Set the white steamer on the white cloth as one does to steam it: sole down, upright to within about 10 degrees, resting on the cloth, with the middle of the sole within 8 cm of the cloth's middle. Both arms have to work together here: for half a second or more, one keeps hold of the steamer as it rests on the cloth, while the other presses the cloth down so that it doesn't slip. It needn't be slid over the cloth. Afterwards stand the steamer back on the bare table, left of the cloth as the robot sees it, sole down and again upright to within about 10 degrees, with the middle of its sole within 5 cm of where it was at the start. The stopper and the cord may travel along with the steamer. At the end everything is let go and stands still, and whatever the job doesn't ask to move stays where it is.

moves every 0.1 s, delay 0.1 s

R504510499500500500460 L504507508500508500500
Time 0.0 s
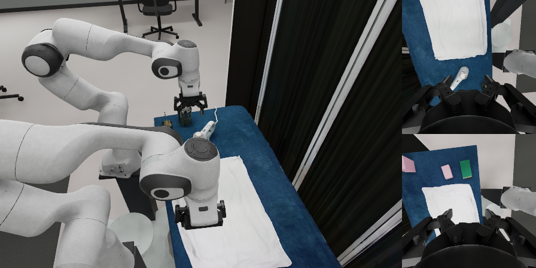C543 R502675335500600498401499487085e385591324 L490674461502600500401502487085e371590447

R508520499500500500460 L507514516500515501500
R513533497500500500460 L512523526500519501500
R515544496500500501460 L515532534501520501500
R515548495500500501460 L517535534501519501500
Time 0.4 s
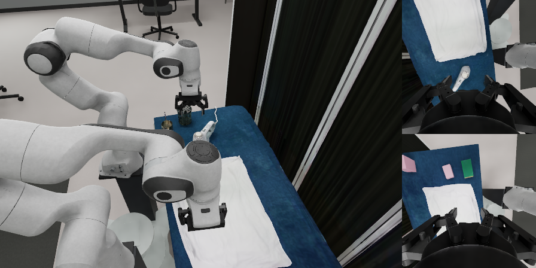C543 R505680336501600498401500487052e389589324 L492676467503600499400503502085e374589449

R516550494500500501460 L517538534501519502500
R517551493499500501460 L517539534501518502500
R517551492499500501467 L517540535501518502500
R513540493499499501477 L514531526501514502500
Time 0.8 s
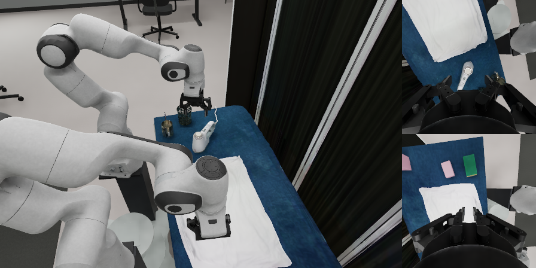C543 R510693335500600499401500488013e399585325 L496686476502600499402502518085e383586452

R512540492499499501487 L514531526501514502500
R513541492 L516532527501516501500
R515546492 L518536531501517501500
R511538492 L515530525501514501500
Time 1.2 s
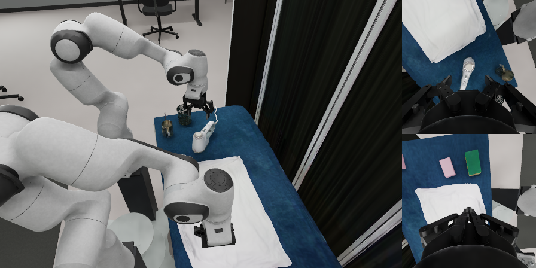C543 R514704335500600499401500488001e411583326 L499694484502600498405502531085e392583455

R511542492 L514532523502514502500
R512544492 L514533520502515502500
R514549492 L514536521502517501500
R510539493 L511529516502513501500
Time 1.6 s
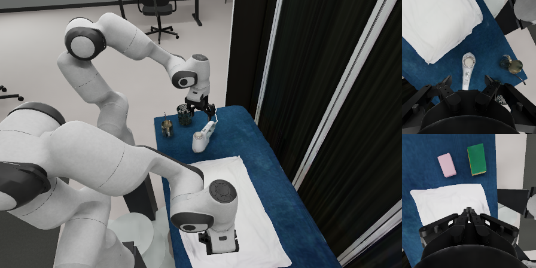C543 R517713334500600499401500488001e421582327 L501701489501600499409502542085e401582457

R508539493 L508528512502509501500
R508535494 L507524507501505501500
R509532494 L506522504501503501500
R509530494 L505521503
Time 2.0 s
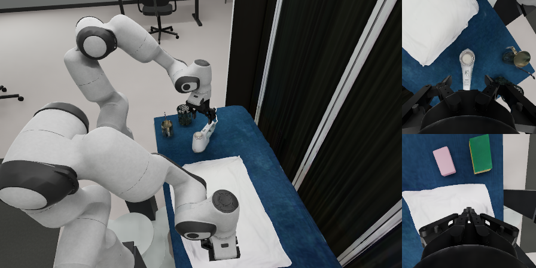C543 R519724333500600499401500489001e433583328 L503709492500600500413500549085e409582458

R508523494 L505517503
R506520495 L504512502
R505517495 L504508501
R504516495 L504506501
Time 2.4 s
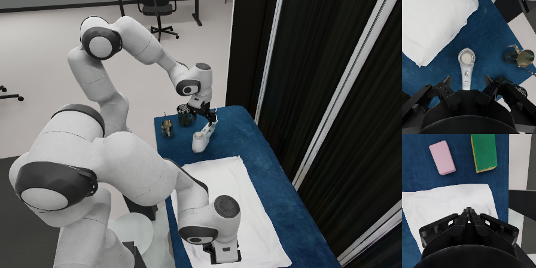C543 R520729333499600499401499489001e440584328 L503712492500600500413499549085e412582459

R503515495 L504504501
R503515495 L504504501
R503515495 L503504501
R503514496 L502504500
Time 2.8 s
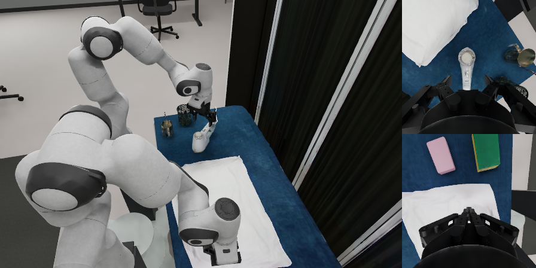C543 R520733333499600499401499488001e443585329 L503713493500600501413500550085e413583459

R503511496 L502503499
R502508496
R502506496
R502504496
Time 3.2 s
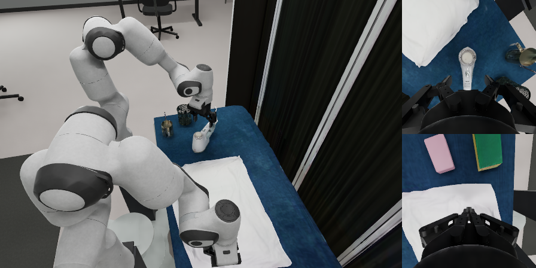C543 R520735333499600498401499488001e446586329 L504714493500600500414500550085e414583459

R502504496
R502504496
R502504496
R501503497
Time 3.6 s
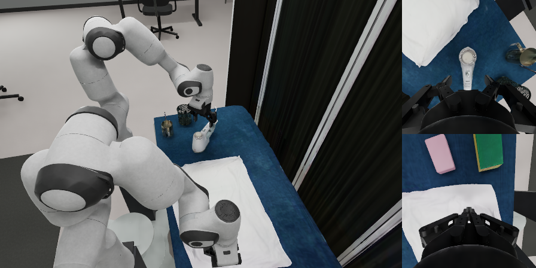C543 R521735333499600498401499487001e446586329 L504714493500600500414500550085e414583459

R501502498
hold
hold
hold
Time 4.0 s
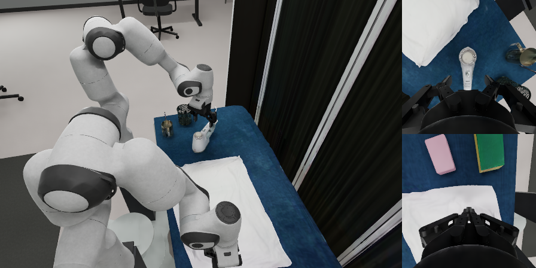C543 R521736332499600498401499487001e447586329 L504714493500600500414500550085e414583459

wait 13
R499505501 L498509499
R499510501 L499518497
R499515501 L499531496500501500500
R499520500 L501542497
R498523500 L502546498
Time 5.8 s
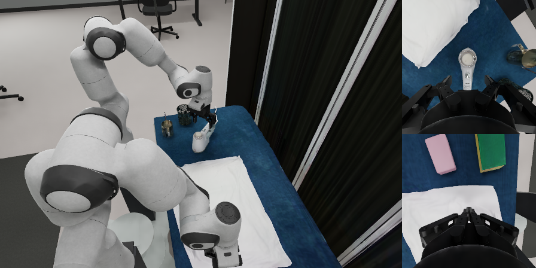C543 R521737332500600498401499487001e449587329 L503717492501600499413501550085e416583459

R498524500 L503545499
R499523500 L505538500
R500522500 L506532500
R500520500 L506524500
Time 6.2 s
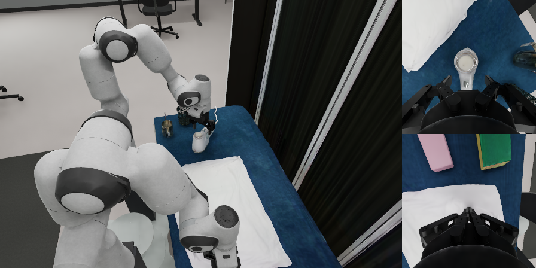C543 R520742332500600498401499486001e454589329 L502728492500600499413501550085e425584459

R500518499 L506520500
R500516499 L507514499
R501514499 L507510499
R501513499 L507507498501501500460
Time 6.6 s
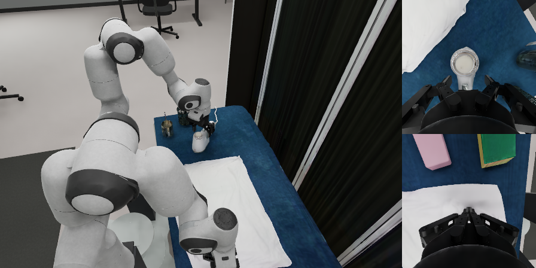C543 R520746332500600498401499486001e457590329 L502732492500600499413500550085e430586460

R500513499 L507506499501501500460
R500513499 L508505499501501500460
R500512499 L507505499501501500460
R500512499 L506504499500501500460
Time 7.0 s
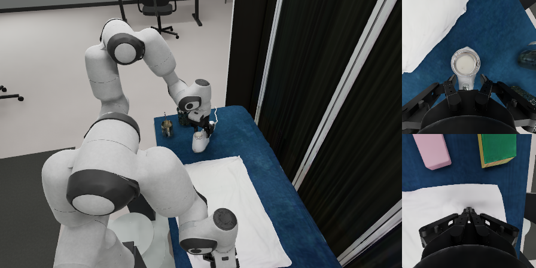C543 R520746332500600498401500486001e457590329 L503732492500600500414500551059e431586460

R500512499 L502503500500500500460
R500500500500500500499 L500500500
hold
hold
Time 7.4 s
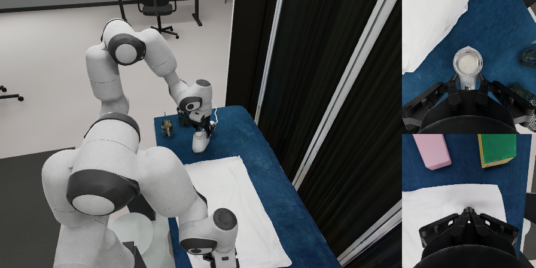C543 R520746332500600498401500486001e457590329 L504732491501600500414501551050e431586459

L500500500500500500514
hold
hold
L500500500500500500494
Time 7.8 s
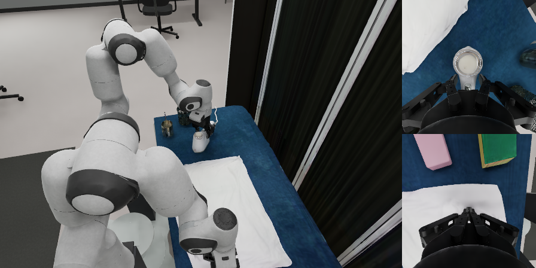C543 R520745332500600498401500486001e457590329 L504733491500600500414500551064e431586459

L500499500500500500486
L500499500500500500487
hold
hold
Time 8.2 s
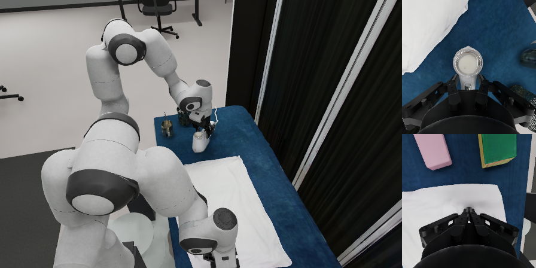C543 R520745332500600498401500486001e457590329 L504733491500600500414500551051e432586459

hold
R499503500 L500493500500500500460
R499506499 L500487500500500500460
R499507499 L500480500500500500460
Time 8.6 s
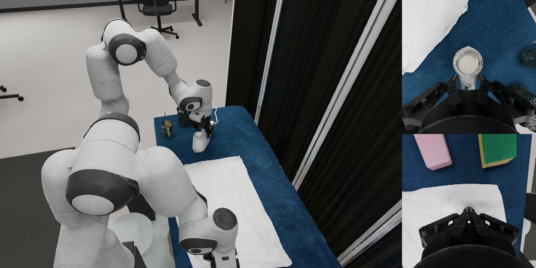C543 R520745332500600498401500486001e457590329 L504733491500600500414500551051e431586459

R499508499 L500474500
R499509499 L500469501
R499510499 L499468501
R499510499 L498472502
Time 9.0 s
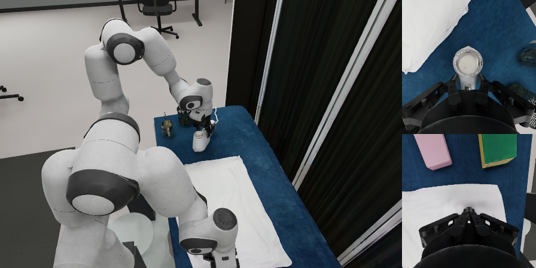C543 R520746332500600498401500486001e457590329 L505730491501600500414501552051e429586459

R499510499 L496474502
R499511499 L495476503
R499512499 L495476504
R499512499 L495476505
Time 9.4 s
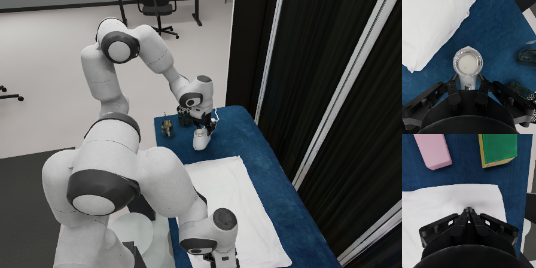C543 R520746332500600498401500486001e457590329 L505726490501600499415501552051e426585459

R499513499 L495475505
R499513499 L495478505
R499513499 L495481506
R499513499 L495483506
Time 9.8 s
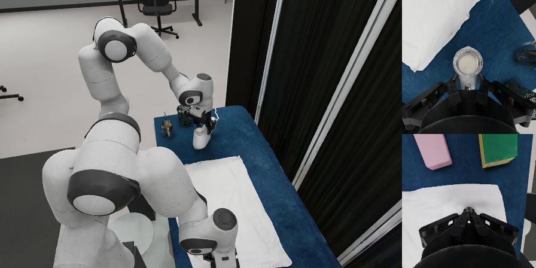C543 R520746332500600498401500486001e457590329 L505724490501600499415501552051e424584459

R499513499 L495485506
R499513499 L495485506
R499513499 L495485506
R499513499 L496486505
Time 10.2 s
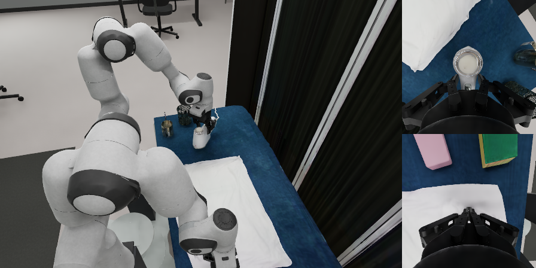C543 R520746332500600498401500486001e457590329 L505723490500600499414501552051e422584459

R499513499 L498489504
R499513499 L499494501
R499513499
R499513499 L500503498
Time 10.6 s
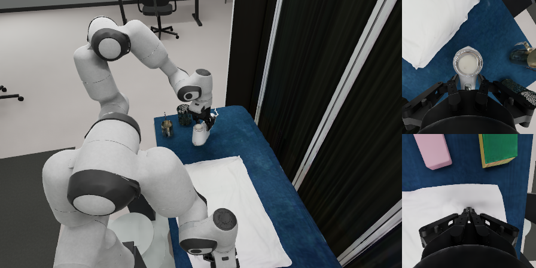C543 R520746332500600498401500486001e457590329 L504719492501600500414501551051e419583459

R499513499 L500505498
R499513499 L500505498
R499513499 L502504488
R499513499 L505503477
R499513499 L509502464
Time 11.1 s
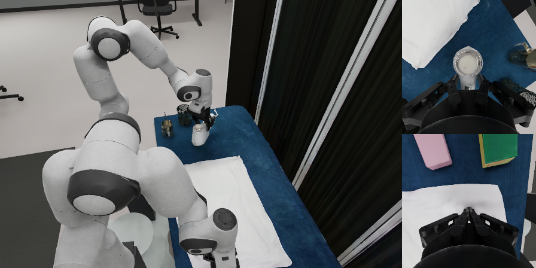C543 R520746332500600498401500486001e457590329 L504719491500600500414500551051e418583459

R499513499 L511501453
R499513499 L511500452
R499513499 L511499451
R499513499 L510498452
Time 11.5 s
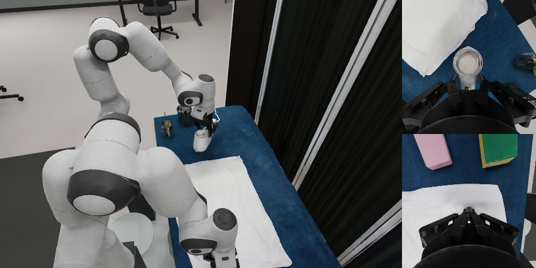C543 R520746332500600498401500486001e457590329 L507720479499600500414499551051e419583457

R499513499 L510497451
R499513499 L507497463
R499513499 L507497462
R499513499 L508497461
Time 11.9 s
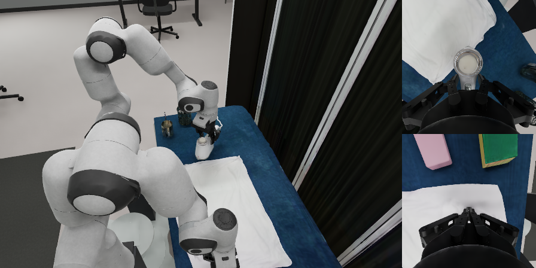C543 R520746332500600498401500486001e457590329 L509720466499600501414499551051e420583455

R499513499 L510497454
R499513499 L509497462
R499513499 L511497459
R499513499 L513497457
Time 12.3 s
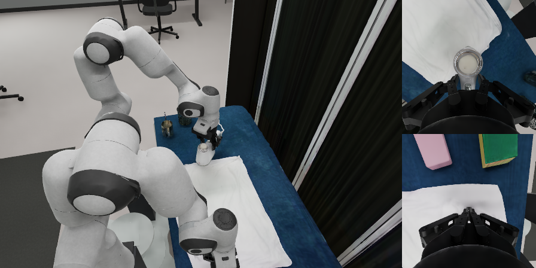C543 R520746332500600498401500486001e457590329 L511720455500600502414499552051e420583453

R499513499 L514497452
R499513499 L513498460
R499513499 L513499457
R499513499 L513500456
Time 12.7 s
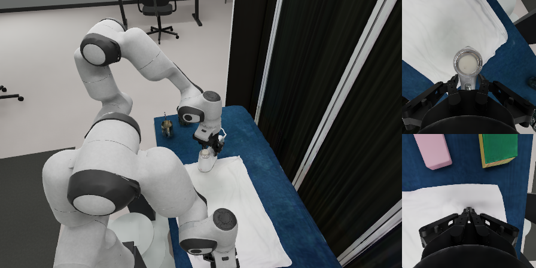C543 R520746332500600498401500486001e457590329 L513718445501600502415500552051e421583451

R499513499 L515501450
R499513499 L513501458
R499513499 L514501455
R499513499 L514501454498499502490
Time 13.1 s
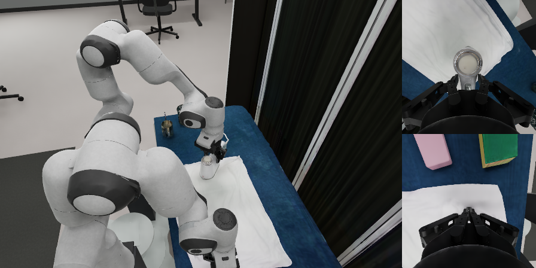C543 R520746332500600498401500486001e457590329 L515718435502600502415500552051e423584449

R499513499 L515501449498499502490
R499513499 L513501458497499502490
R499513499 L513502455497499501490
R499513499 L513502454497499501490
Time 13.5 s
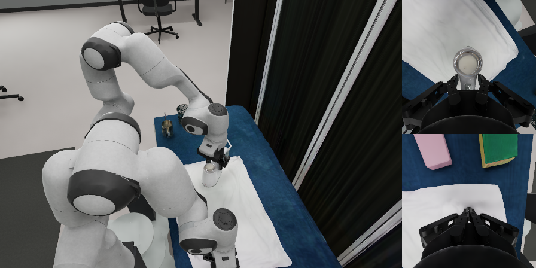C543 R520746332500600498401500486001e457590329 L518717424501600502415500552051e426584447

R499513499 L514502449498499501490
R499513499 L512501457
R499513499 L513503454
R499513499 L513505453
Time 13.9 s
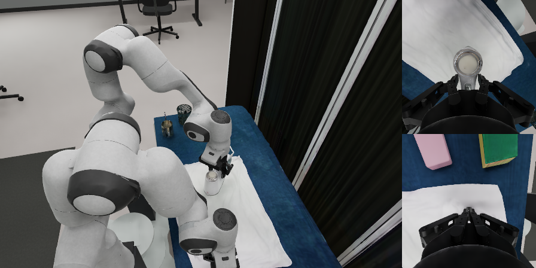C543 R520746332500600498401500486001e457590329 L520717412502600502414501552051e430586443

R499513499 L514507449
R499513499 L515515447
R499513499 L515523448
R499513499 L513524459
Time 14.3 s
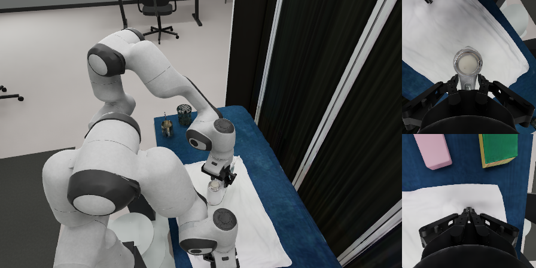C543 R520746332500600498401500486001e457590329 L523719399501600501414501551051e435588440

R499513499 L512529471
R499513499 L512530479
R499513499 L512526484
R499513499 L511524486
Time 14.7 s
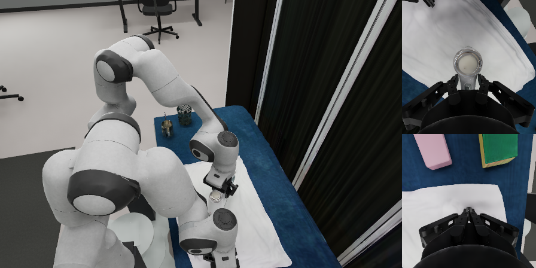C543 R520746332500600498401500486001e457590329 L523725394499600502414498551051e441591437

R499513499 L510521488
R499513499 L509519488
R499513499 L508517489
R499513499 L508516490
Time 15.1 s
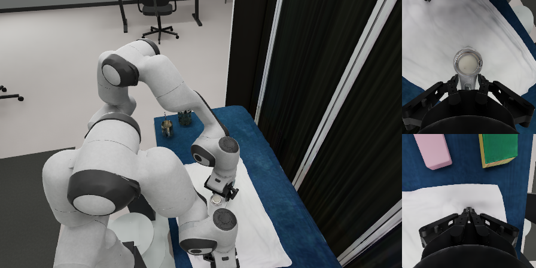C543 R520746332500600498401500486001e457590329 L524731393499600502414498551051e445593435

R499513499 L508515490
R499513499 L508512490
R499513499 L507515490
R499513499 L507518491
R499513499 L507517491
R498513499 L507517491
R498513499 L507517491
R498513499 L507517491
R498513499 L507517491
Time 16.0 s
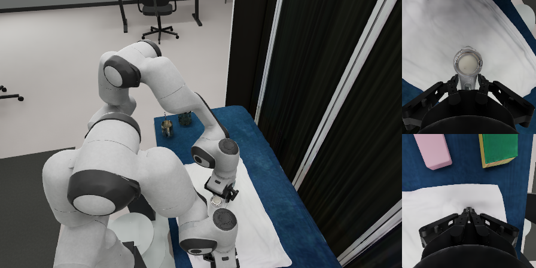C543 R520746332500600498401500486001e457590329 L524732393499600502414498551051e446594435

R498513499 L506517491
R498513499 L505517492
R498513499 L505516492
R498513499 L505516492
R498513499 L505516492
R498513499 L505516492
R498513499 L505516492
R498513499 L505516492
R498513499 L505516492
R498513499 L505507492
R498513499 L505498492
R498513499 L503485498
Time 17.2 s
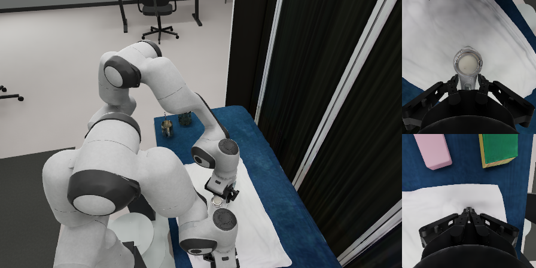C543 R520746332500600498401500486001e457590329 L525732392500600502414499551051e446594435

R498513499 L501471504
R498513499 L500466507
R498510499 L495463521
R498508499 L491465534
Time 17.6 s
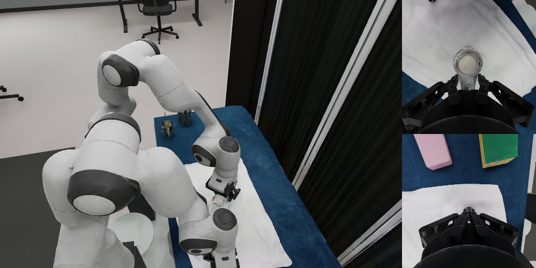C543 R520746332500600498401500486001e457590329 L527727393501600501414500551051e444592436

R498505499 L486469545
R498505499 L485478538
R498500499 L482484540498500502490
R498495499 L480489541498500502490
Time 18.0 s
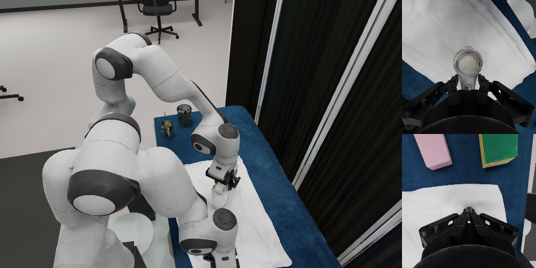C543 R520746332501600498401500486001e457590329 L526721403502600502414501551051e438589440

R498490499 L479492546498501502490
R498490499 L482493537497501502490
R498483499 L483492539497501501490
R497477499 L484492540497500501490
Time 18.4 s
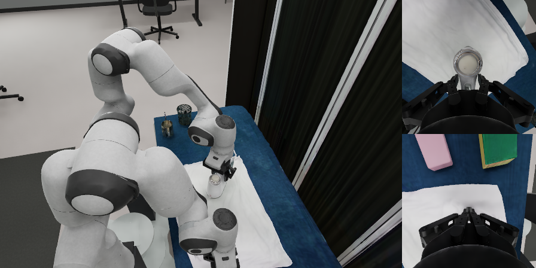C543 R521745332501600498401501486001e456590329 L523721414500600503414499551051e434587443

R497470500 L484492544497500500490
R497473501 L486492534497500500490
R497468502500500501540 L486493536496501499490
R495466502500500501540 L485493537496501499490
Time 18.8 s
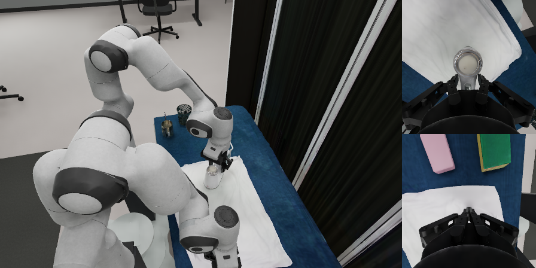C543 R521740331501600498401500486002e451588329 L520721426499600503414497550051e431586446

R494462502500500501540 L484493543496501499490
R494468502501500500540 L487494534497500499490
R494465502501500500540 L487494536497500498490
R493464502501500501540 L487494537497501498490
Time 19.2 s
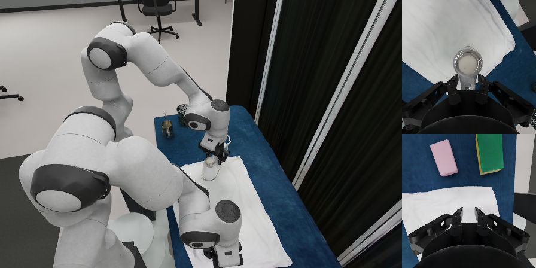C543 R522732331501600497401500486041e443585328 L517720438498600503414497550051e427585449

R493461502501500501540 L486494542497501498490
R494467503501500501534 L488494534497501498490
R494467503501500500525 L488494537497501498490
R494468504501500501516 L487494538497501498490
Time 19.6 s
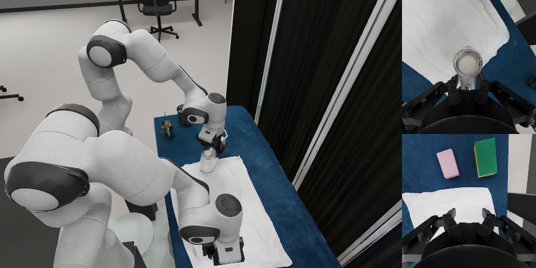C543 R521724331501600497401500486073e436583328 L514720448498600503414497550051e425584451

R494467504501500501507 L486494543497501497490
R495473504 L488495533497501497490
R496475505 L488495536498501497490
R497478505 L488495537498501498490
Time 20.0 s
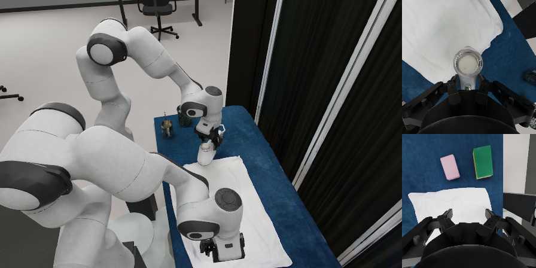C543 R521718331501600497401500486084e429582327 L512720460498600502413497550051e422584453

R497478505 L487495542498502498490
R497482505 L489495534498502498490
R497486505 L489496536499502498490
R497489505 L488497538499502498490
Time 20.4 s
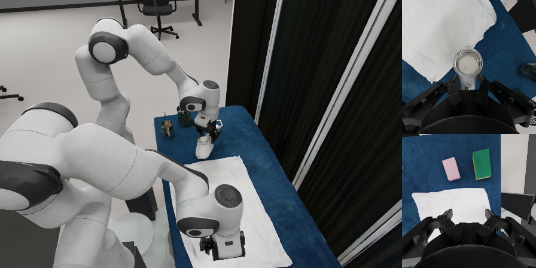C543 R521714331501600496401500486084e425582327 L509720471498600501413498550051e421583455

R497492505 L488498542499502498490
R497493505 L487506545499502498490
R498493505 L488512544499502497490
R499495505 L490513533
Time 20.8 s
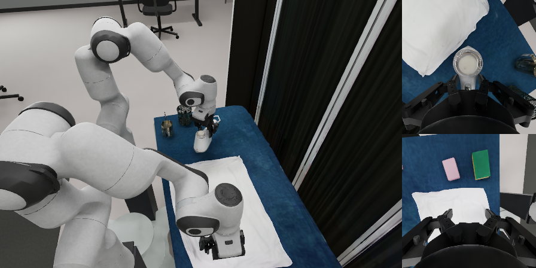C543 R520712331500600497401500485084e424582327 L506721484499600500413499550051e421584457

R500497503 L493520523
R500499502 L496522514
L498520508
L499520505
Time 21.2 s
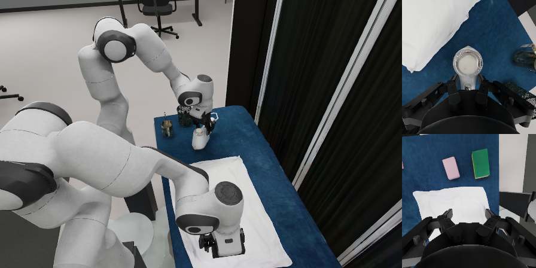C543 R520711332500600498401500486084e423582327 L504726490499600501414498551051e425584459

L500518504
L500515503
L500513503
L500512502
